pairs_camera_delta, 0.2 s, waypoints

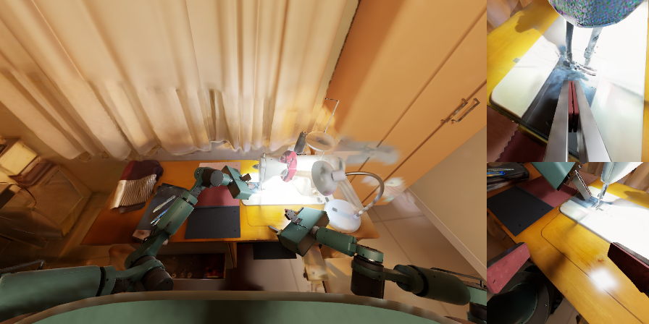R 135 212 606, -52 3 85, 74 -48 47, 86. L 38 113 775, 66 25 71, 43 65 -63, 0. Base. Camera 670, 0 -69 -73

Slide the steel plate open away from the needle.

R: position x=+1 y=+0 z=+0 rotation rx=+0.0 ry=+0.1 rz=+0.1 grip=+1 | L: position x=-1 y=+2 z=+6 rotation rx=-0.2 ry=-0.3 rz=+0.2 | base forward=+0 left=+0 turn_left=+0.1
